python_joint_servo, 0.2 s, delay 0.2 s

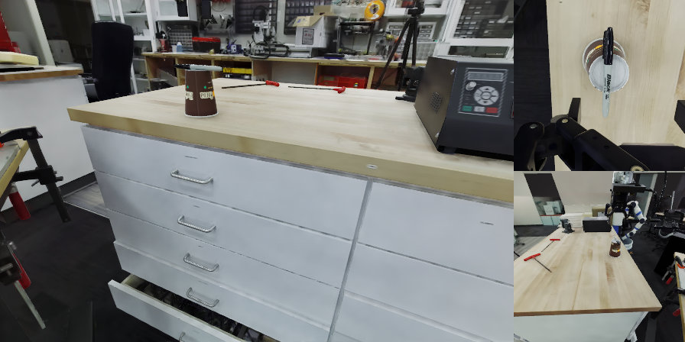R joints 21 1 -15 -126 3 129 58, 535 70 216, 1 3 -100, 80 61 3, 88. Camera 321 -570 164, 46 76 -45, 86 -51 2
arm.servo_j([0.375, 0.020, -0.255, -2.199, 0.044, 2.244, 1.018])
arm.gripper.move(0.088)

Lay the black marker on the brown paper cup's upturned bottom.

arm.servo_j([0.377, 0.000, -0.253, -2.204, 0.000, 2.214, 1.066])
